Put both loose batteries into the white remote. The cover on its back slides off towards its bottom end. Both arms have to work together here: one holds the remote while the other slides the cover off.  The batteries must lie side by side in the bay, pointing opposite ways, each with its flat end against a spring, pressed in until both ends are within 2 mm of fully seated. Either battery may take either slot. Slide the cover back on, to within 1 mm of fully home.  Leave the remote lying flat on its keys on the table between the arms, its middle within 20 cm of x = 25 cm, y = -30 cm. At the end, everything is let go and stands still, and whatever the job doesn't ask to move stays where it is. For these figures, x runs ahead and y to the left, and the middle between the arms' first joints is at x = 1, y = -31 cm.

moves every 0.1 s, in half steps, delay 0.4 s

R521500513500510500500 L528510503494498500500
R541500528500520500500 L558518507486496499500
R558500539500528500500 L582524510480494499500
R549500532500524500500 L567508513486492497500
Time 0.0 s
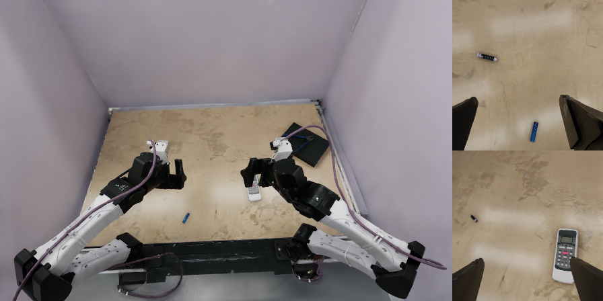C556 R521678352457539582589532531094 L448695355524565572597483482095

R549500526500522500500 L565496519490486494500
R551500524500524500500 L567486519494484492500
R565500529500530500500 L587490522492484494500
R551500522500524500500 L569498517492488496500
R553500521500524500500 L565502515492486498500
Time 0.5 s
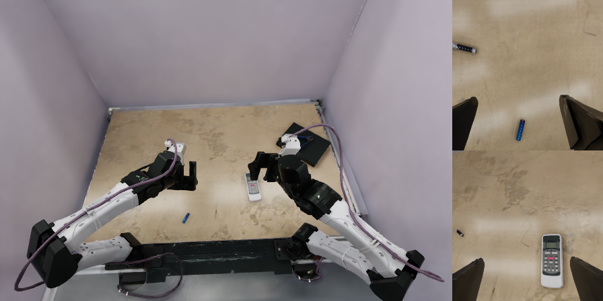C556 R528678358469539587593532519094 L458703355522575563597484484095

R557498521500526500500 L567500515492484500500
R571498525502532500500 L587500518490484500500
R555498519502524500500 L569500515492488500500
R553498515502524500500 L564504511492486502500
R557498513502524500500 L564502511492486504500
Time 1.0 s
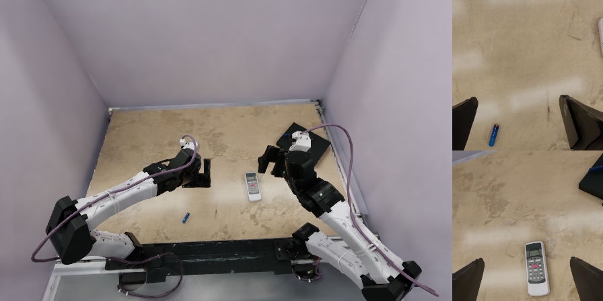C556 R539679363484539590595532503094 L471706357519580557598483491095

R571496515502530500500 L583502514492486504500
R557498513502524500500 L566504511494488504500
R554498509502524500500 L560510507492488506500
R556498507502524500500 L560508507494486508500
R572496507502530500500 L580506512494486508500
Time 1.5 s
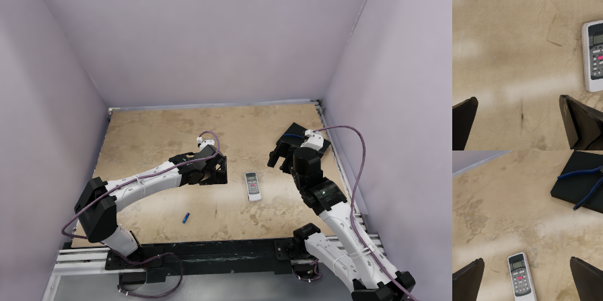C556 R550679366499539592594531487094 L485709359516584552599484496095

R560496505502526500500 L562506507496488508500
R558496503502524500500 L556512503494488510500
R558496501502524500500 L554512505493488514500
R574496500502530500500 L574512510495486514500
R580496496502534500500 L574520506495488514500
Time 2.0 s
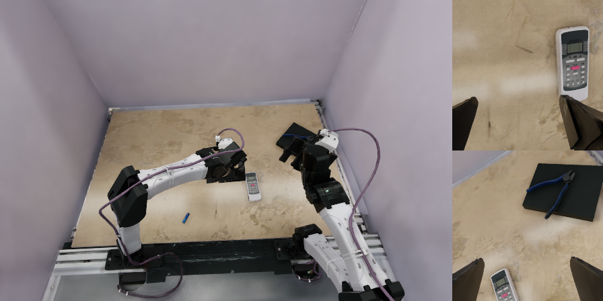C556 R564679368519539590589531468094 L502714362511587547599487502095

R570496495502530500500 L554526497495488516500
R558496495502524500500 L534520494495490516500
R550496496502520500500 L524510497497490514500
R536496500502514500500 L512502497499492512500
R518496503502508500500 L504506494499494512500
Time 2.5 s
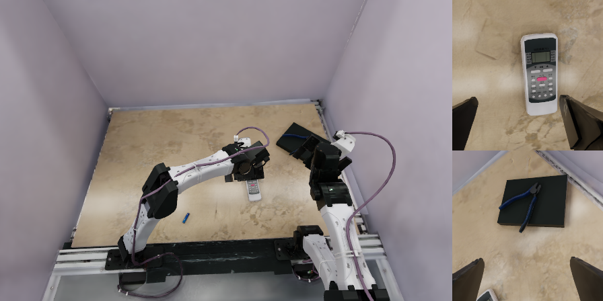C556 R577679367535539585582531451094 L517719364505590544599491507095

R506496506 L498510492499494512500
R502494508 L502510494502496510500
R502494506 L504510496502496508500
R502494506 L504510496502496508500
R502494506 L504508498504496506500
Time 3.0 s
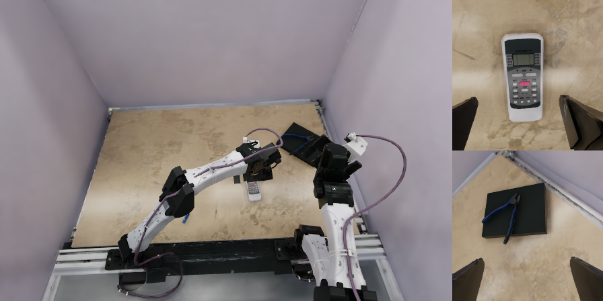C556 R584679365543540581576531444094 L522722365500591542599495510095

R504494506 L504508498504498506500
R504492506 L500504496504498506500
R504492504 L500498496504498506500
R502492502 L498494496504498506500
R502492502 L496494496504498504500
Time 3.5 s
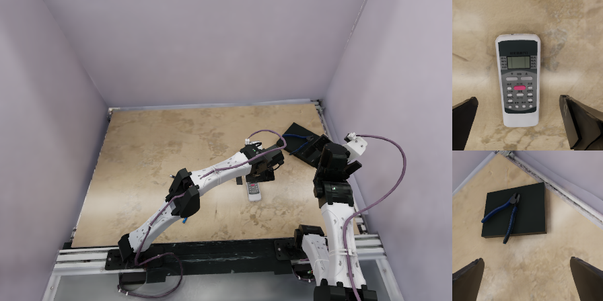C556 R584679366543540581576531444094 L524725365498591541599497512095

R500494500 L494494496504498506500
R502496500 L494496496504498506500
R502496498 L494496496
L498496498
hold
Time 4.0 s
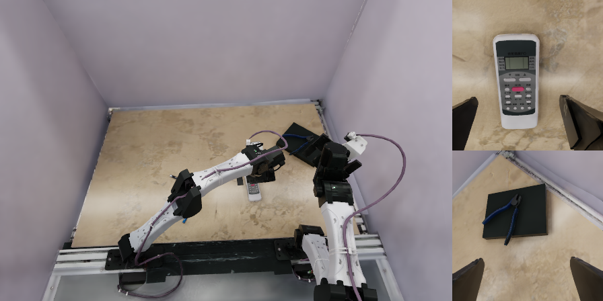C556 R584679366543539581576532444094 L525726365497591541599498512095

hold
hold
hold
hold
hold
